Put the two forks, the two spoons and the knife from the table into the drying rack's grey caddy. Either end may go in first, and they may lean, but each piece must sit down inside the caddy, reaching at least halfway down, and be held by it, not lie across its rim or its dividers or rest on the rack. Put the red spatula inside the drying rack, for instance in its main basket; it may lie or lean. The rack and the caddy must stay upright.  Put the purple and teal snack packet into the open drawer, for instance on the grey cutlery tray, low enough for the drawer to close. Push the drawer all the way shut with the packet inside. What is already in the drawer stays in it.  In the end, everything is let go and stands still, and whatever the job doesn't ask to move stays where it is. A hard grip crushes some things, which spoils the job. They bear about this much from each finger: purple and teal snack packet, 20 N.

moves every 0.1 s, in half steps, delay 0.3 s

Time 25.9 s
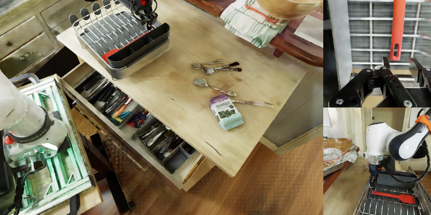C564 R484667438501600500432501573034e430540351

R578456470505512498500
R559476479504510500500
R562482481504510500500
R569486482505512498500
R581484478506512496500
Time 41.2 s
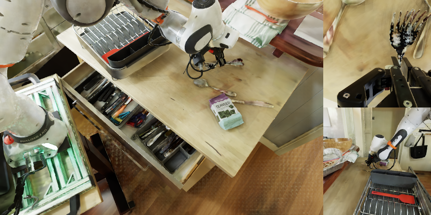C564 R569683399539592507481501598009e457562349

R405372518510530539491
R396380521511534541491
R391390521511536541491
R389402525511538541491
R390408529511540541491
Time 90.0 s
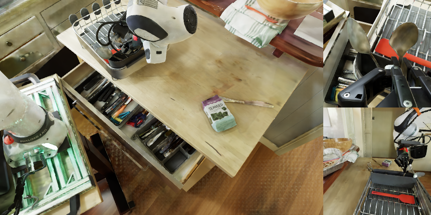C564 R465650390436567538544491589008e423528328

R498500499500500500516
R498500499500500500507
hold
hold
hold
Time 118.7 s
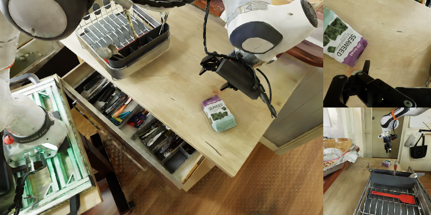C564 R545653351462592512415461536085e458551329

R536550472523448471500
R538552473523448471500
R536554476523450471500
R535554480523452471500
R525540491518464477500
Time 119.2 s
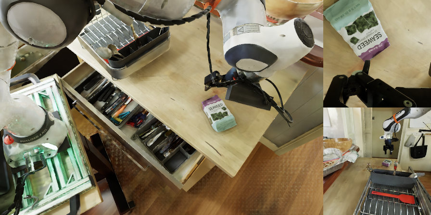C564 R552661344473595515404472504085e459552325

R520538498518468479500
R520534504517472481500
R519532506517472481500
R516528504515476485500
R514526504513480486500
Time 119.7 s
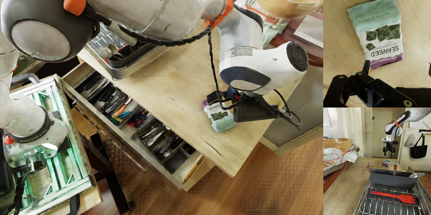C564 R556669339480596519404484479085e461553321

R512524507513482486500
R511524509511484485500
R509524510511484485500
R507524509510484487500
R507518509509488489500
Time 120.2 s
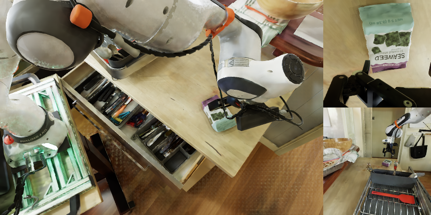C564 R558673338483596523406492466085e463555319

R507514509508492491500
R507508509508496492500
R507506509506496492500
R506504511505496493500
R504504510505496493500
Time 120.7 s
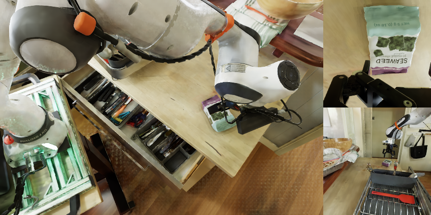C564 R559676338485596525408496460085e463556318

R502504510504498495500
R500502504
hold
hold
hold
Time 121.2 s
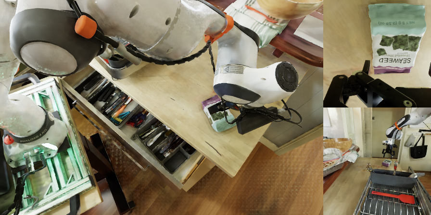C564 R560677339487596526409499459085e463556317

hold
R498496499
hold
hold
hold
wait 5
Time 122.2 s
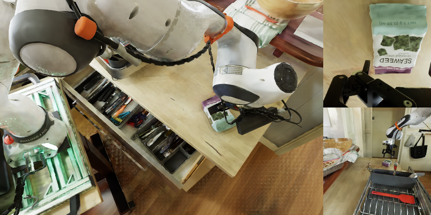C564 R560677339487595527409500459085e463556317

hold
R500520500
R499536502500498500500
R502548501
R507550503499496497500
R511550505
R513546505
R513540505
R514536504
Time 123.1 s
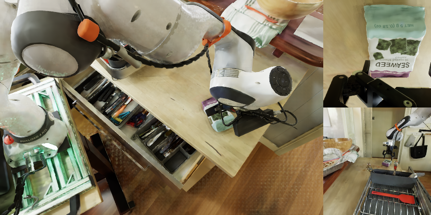C564 R558681339487596526409499458085e464556317

R514534504
R514534504
R516532504
R516528504
R516522504
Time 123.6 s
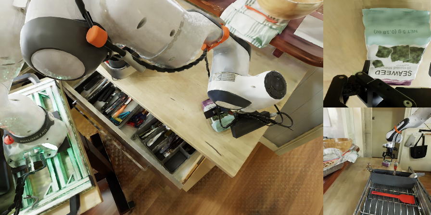C564 R558686339487596526409499458085e465559317

R516518504
R516516504
R516516504
R516516504
R516514504
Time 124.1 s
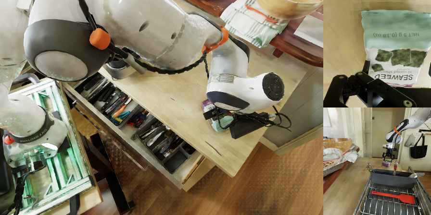C564 R558687339487596526409499458085e466559317

R514512504
R512512503
R506510501
R503508499
hold
R502490501
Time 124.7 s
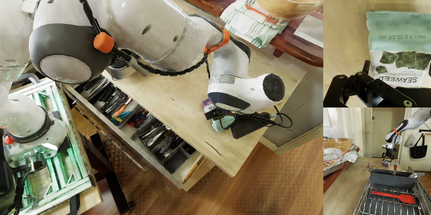C564 R559689339488596526410500457085e467561317

R500486500
R498488499
R494490499
R492492499
R492492499
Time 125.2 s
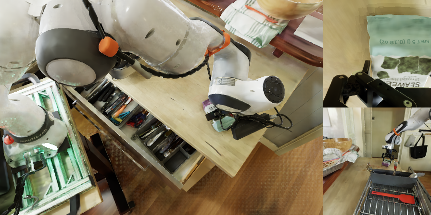C564 R560690339488596526410500457085e468563317

R492494499
R489494500
R489496500
R489498500
R490500498
R492500499
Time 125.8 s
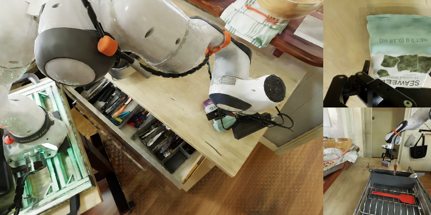C564 R561689340488596526410501457085e468562317

R496500498
hold
hold
hold
R500500500500500500494
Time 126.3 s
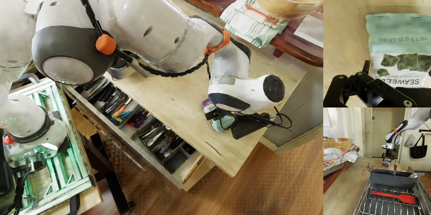C564 R559689340487596526410500457085e467562317

R500502500500500500494
R500502500500500500494
hold
hold
hold
hold
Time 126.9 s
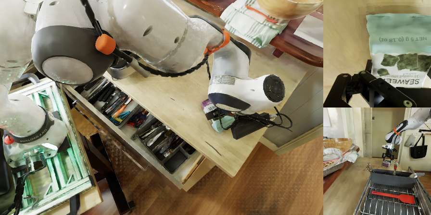C564 R559689339487596526410500457079e467561317

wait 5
R503486499
R503470499
R503440499
R500414500
R499426497
R497448497
R493476495
R493496495
R493502495
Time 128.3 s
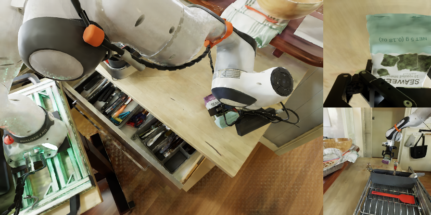C564 R560680340488595528410501456079e465558317

R497500497
hold
R502496501
R502496501
R501496503
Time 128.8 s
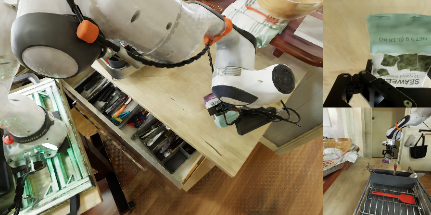C564 R559679339487596527410500457079e464556316

R501496503
hold
hold
hold
hold
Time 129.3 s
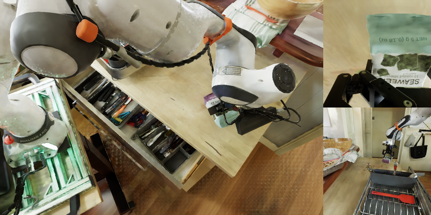C564 R560678339488596527410500457079e463556316

hold
R495472496497504501500
R490440493495508502500
R471412481488518502500
R451394468484528502500
R423400452480536502500
R401410442475542502500
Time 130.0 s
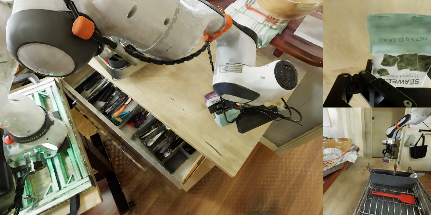C564 R559674339487596526409499459079e461554317

R391434438475544502500
R392454441476542501500
R412472452481536498500
R418488452482534497500
R421496451480536496500
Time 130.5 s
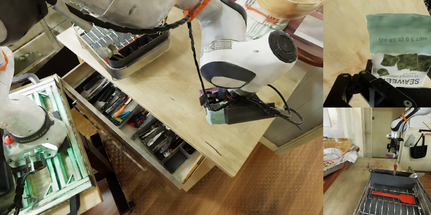C564 R547658331489598515402492482079e448540317

R434500457482532497500
R432506456482534497500
R431512453483536495500
R443514460484530496500
R439524459483532495500
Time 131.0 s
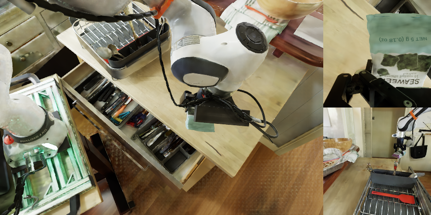C564 R532655322489599504401488504079e435531316

R439530459483534495500
R450528465485530494500
R448536465485532494500
R448544465483534495500
R455542468484530496500
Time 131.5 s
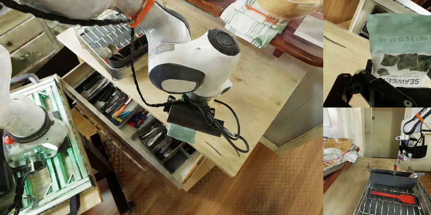C564 R519660314487599494404489526079e429528315

R458554471484530496500
R463562474484532496500
R467568475484530496500
R478582480486528496500
R487596484486526496500
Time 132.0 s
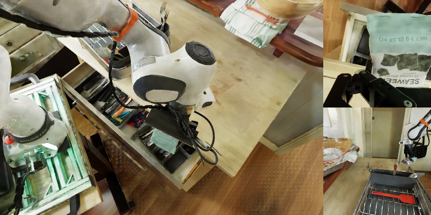C564 R508668308485598486411493545079e427528314

R498588488489520495500
R509594493491514496500
R520596500495510496500
R528602505499506493500
R535608510504504491500
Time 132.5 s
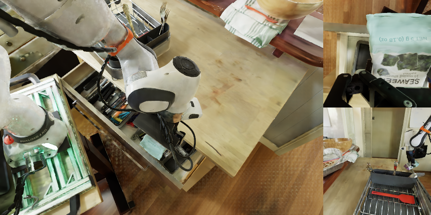C564 R501681306482597481420497560079e433530316

R537584509503504493500
R540580517508504491500
R545576521514504488500
R548570525518504484500
R547564522520502483500
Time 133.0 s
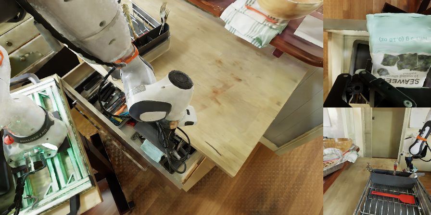C564 R502696307484597481421499562079e444537319

R542558514523500482500
R537554509524500480500
R532552503526500479500
R524552499526502479500
R517556496525504478500
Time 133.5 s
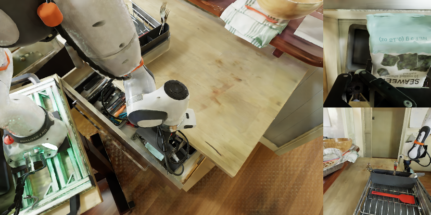C564 R506706313492599491423500564079e452543317

R515558496525506478500
R512560497522506479500
R512558497519506480500
R512552497517506481500
R512540498513504486500
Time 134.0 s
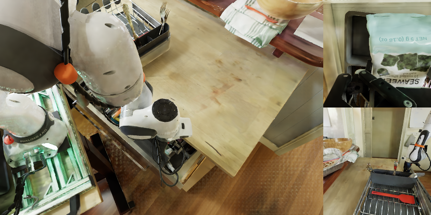C564 R508713314504600506425499566079e458550305

R513534499509502489500
R514530497509500489500
R517528496507500488500
R518530494508500486500
R516534494507502488500
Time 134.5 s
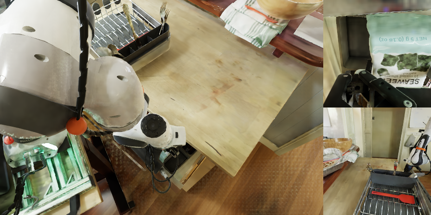C564 R508720314512598514428498569079e462557293

R516532494507502488500
R516526494506500492500
R518520493503498493500
R520516493503498493500
R520512493501498492500
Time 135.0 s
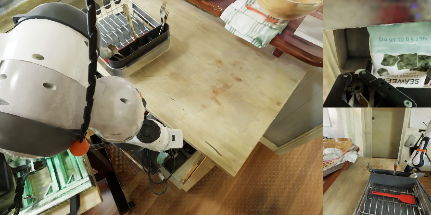C564 R508723315516597518429498571079e464562288

R518512493501498494500
R514514493
R509512493
R505506498
hold
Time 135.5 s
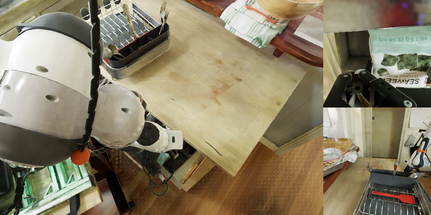C564 R509724314518596519429499570079e464564286

hold
hold
R498496499
R499496497
R499496497
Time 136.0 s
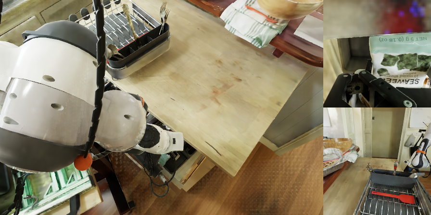C564 R511725314519596520429500570079e465566285

R499496497
R499496497
R499496497
R499496497
R499496497
R497496497
R496498498
R496498498
R496500500
R496500500
R496500500
R496500500500498500507
R496500500500498500507
R496500500500498500506
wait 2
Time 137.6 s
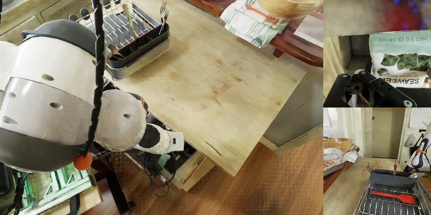C564 R511725314519596520429500570082e465566285

hold
hold
hold
hold
hold
hold
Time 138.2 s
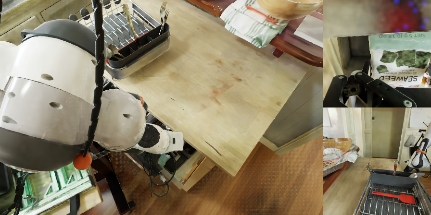C564 R510725314519596520428500570086e464565285

hold
R500476500
R500454500
R497424497
R494400498
R489382495
R483370493
R480374491500506504500
R478382491500506504500
R481418494500506504500
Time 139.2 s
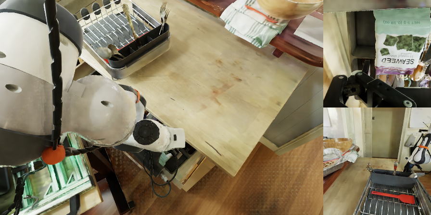C564 R511712313520596520427501568086e457555285

R486452498
R492478503
R498492510
R503496514
R506496511
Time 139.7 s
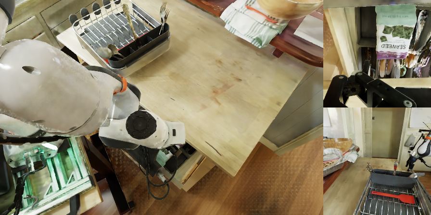C564 R509696310519596519427501569086e443541285

R505496509
R505498504
R506498501
R505500498
R504500500
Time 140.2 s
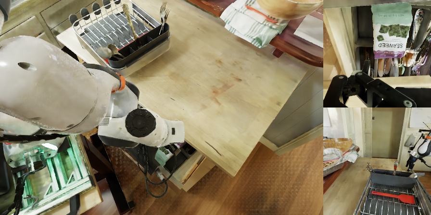C564 R508696312519596520428500570086e442540285

R504500500
R504500500
R504500500
hold
hold
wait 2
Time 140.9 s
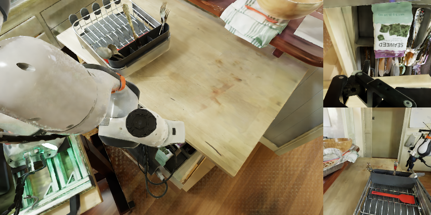C564 R508695311519596520429500570086e441540285

hold
R481498479499494502500
R460494457498490506500
R458492451498490506500
R442494438496484509500
R429498437495478511500
R423500437495474513500
R416508438494470515500
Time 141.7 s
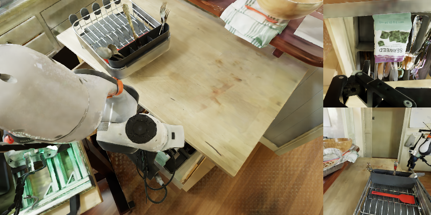C564 R506695307515597520427497569086e439539282

R411514443493466517500
R417514454493466517500
R417524460491466516500
R414532463491464516500
R419534470492466514500
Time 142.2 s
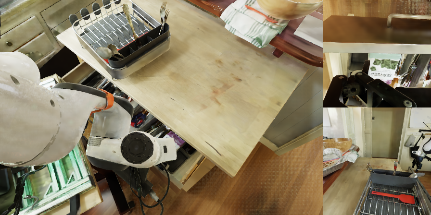C564 R494697296504598519420492559086e432538277

R422546480492466514500
R425554488492466514500
R427564493494466515500
R432576501496468516500
R439588506496472514500
